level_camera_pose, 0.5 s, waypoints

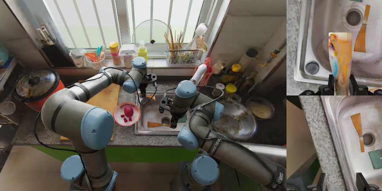R 150 820 375, -5 100 1, 28 0 96, 50. L -12 910 613, 8 100 -1, 13 -2 -99, 25. Camera 1187, -1 83 56, 100 2 0
R537705344495600501528500596050 L497727403508600499513498401025

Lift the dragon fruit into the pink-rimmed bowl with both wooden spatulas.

R537705344494600501528500596049 L534775398490600499506499400001
